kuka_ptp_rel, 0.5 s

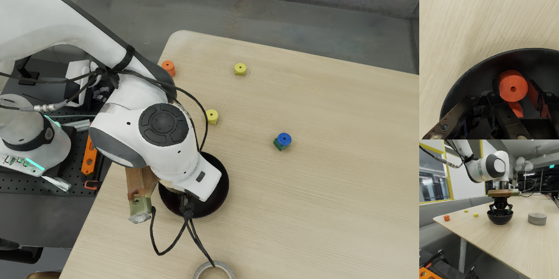R joints -1 0 -16 -142 2 143 -36, 454 -135 32, 0 1 -100, -30 95 1, 36. Camera 536 -342 731, -4 46 -89, 100 9 0

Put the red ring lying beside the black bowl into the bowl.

PTP_REL {A1 0.02, A2 -0.38, A3 0.22, A4 0.12, A5 -1.09, A6 -0.47, A7 1.09}
GRIP(51.7)
